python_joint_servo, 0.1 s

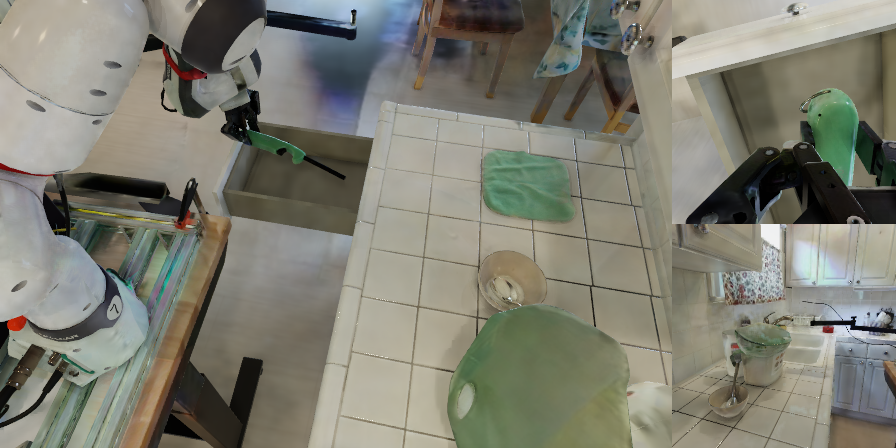R joints 38 46 39 -121 -74 147 149, 94 543 9, 13 8 -99, 25 96 11, 37. Camera 427 -226 831, -9 55 -83, 99 16 0
arm.servo_j([0.664, 0.809, 0.686, -2.113, -1.296, 2.558, 2.600])
arm.gripper.move(0.037)

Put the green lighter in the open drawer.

arm.servo_j([0.735, 0.925, 0.608, -2.007, -1.378, 2.553, 2.643])
arm.gripper.move(0.000)
